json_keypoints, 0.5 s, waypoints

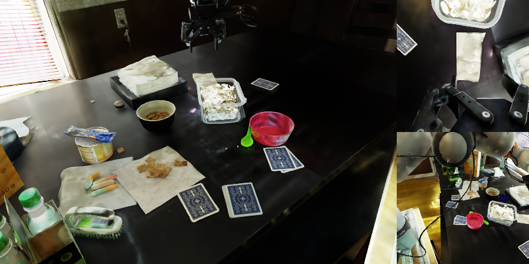R 752 -272 138, 7 -7 -100, 68 73 -1, 87. Camera 199 496 479, 49 -64 -59, -81 -59 -4
{"arm": {"points": [743.6, -264.2, 257.4, 715.2, -311.7, 138.3, 788.0, -233.2, 137.7]}}

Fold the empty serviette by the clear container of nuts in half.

{"arm": {"points": [746.0, -264.5, 258.4, 717.7, -311.8, 139.1, 790.6, -233.5, 138.7]}}
